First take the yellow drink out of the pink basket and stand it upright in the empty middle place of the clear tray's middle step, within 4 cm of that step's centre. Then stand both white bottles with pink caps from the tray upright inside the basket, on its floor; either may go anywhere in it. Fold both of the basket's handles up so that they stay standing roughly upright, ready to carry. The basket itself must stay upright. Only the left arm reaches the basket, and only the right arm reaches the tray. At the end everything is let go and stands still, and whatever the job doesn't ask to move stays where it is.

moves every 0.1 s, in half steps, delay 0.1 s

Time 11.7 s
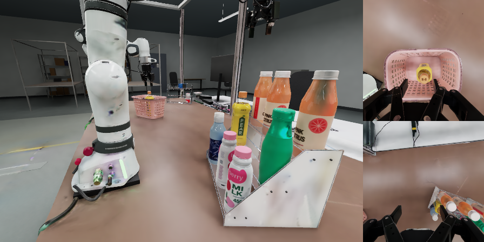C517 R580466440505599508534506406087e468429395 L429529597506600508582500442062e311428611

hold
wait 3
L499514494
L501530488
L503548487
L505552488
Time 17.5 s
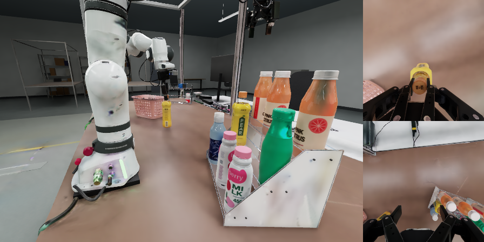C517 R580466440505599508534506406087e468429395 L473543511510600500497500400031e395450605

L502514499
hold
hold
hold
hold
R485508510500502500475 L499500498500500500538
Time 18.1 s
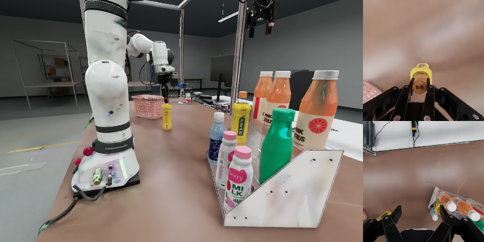C517 R580466440505599508534506406087e467428394 L474546511510599500497500400031e396451604

R470516520499502498475 L499500498500500500538
R444530535499504498478 L500498500500500500538
R432536539498506496488 L503498501500498500529
R416548547498508496500 L500480500500500500520
R406554554500508496500 L497462499500500500511
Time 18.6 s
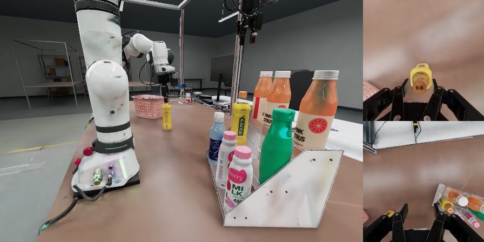C517 R568472447506600508531505405061e457426392 L474546510510599500498500400062e396450604

R398558560500508496500 L494432505
R399556558500510496500 L493418513
R402556559498510496500 L474424547
R400556560497508495500 L457438578
R400556560497508495500 L440462607499500498500
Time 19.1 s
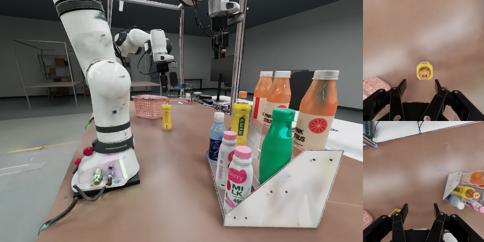C517 R542486463510599506523504403061e440423386 L471529516510599500498501400069e388443607

R400556560500510496500 L437472610
R402556559500510496500 L433482610
R402556559500508496500 L434480609499502498500
R398554560498508496500 L435478611
R400552560498510496500 L433478610498500496500
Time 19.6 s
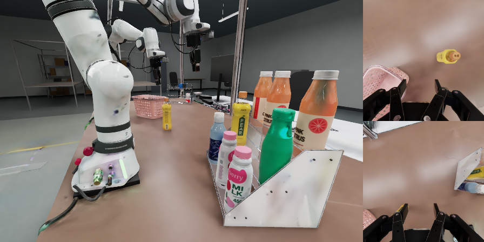C517 R515500480513599504516502401061e431423384 L456521544512599500498501400069e357425616

R403554560498510496500 L440480602
R404556562500510496500 L446482597
R404556562500510496500 L455490579499500498500
R404556562498508496500 L462488566
R416560560499508498500 L469492545
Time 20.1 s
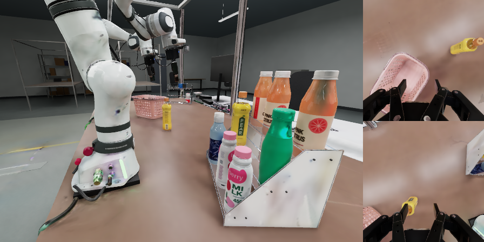C517 R489514495517599502507500400061e430424388 L443516568515599500498500400069e324425611

R430568560499506498500 L477496534
R456566551 L490500516
R471562544 L496502504
R489546530
R493534522
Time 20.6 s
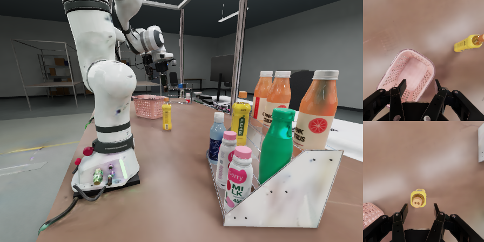C517 R475529507517598500504500400061e436424397 L439515574515599500498500400069e317426611

R496514509
R499504503
hold
hold
R501516502
R501534502502502499500
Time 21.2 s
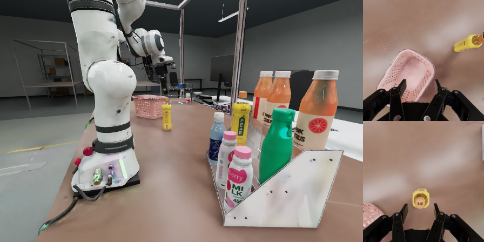C517 R474534510517598500504500400061e439425400 L439515574515599500498500400069e317426611

R500552504
R503556505500502500500
R503544505
R501534506
R501516502
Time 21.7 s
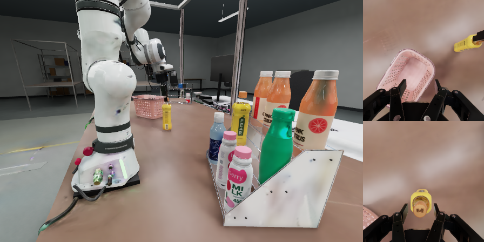C517 R474545511517598500503500400061e445426405 L439515574515599500498500400069e317426611

R500506500
hold
hold
hold
R500500500500500500460
R500500500500500500460
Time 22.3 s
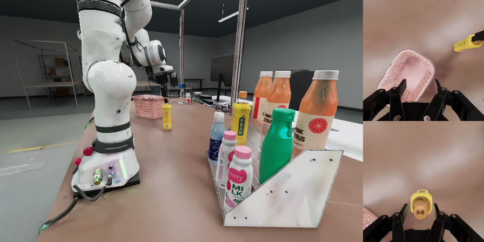C517 R474547511517598500503500400060e446426406 L439515574515599500498500400069e317426611

R500500500500500500460
R500500500500500500460
R500500500500500500461
R500500500500500500469
R500500500500500500469
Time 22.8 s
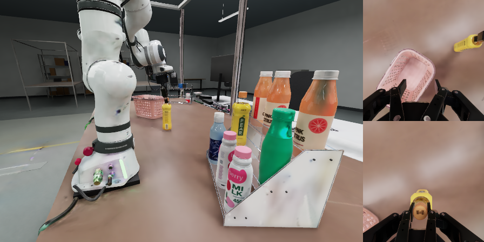C517 R474547511517598500503500400031e446426406 L439515574515599500498500400069e317426611

R500500500500500500469
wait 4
R500480500
R500460500
R501430493
R501418488
R509408464
